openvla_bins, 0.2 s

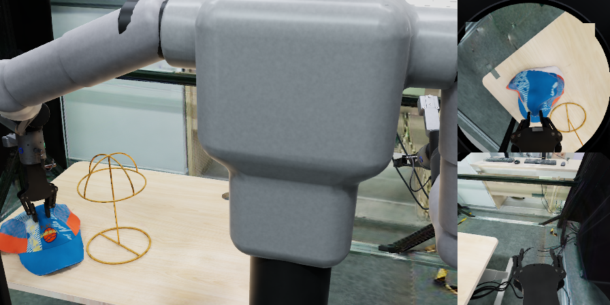R 470 31 1343, 11 17 98, 99 6 -12, 70. L -452 148 1286, 2 94 33, 77 -22 59, 25. Camera 781, 0 -90 -43

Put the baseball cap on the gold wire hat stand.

128 128 128 128 128 128 255 127 126 127 128 128 128 56
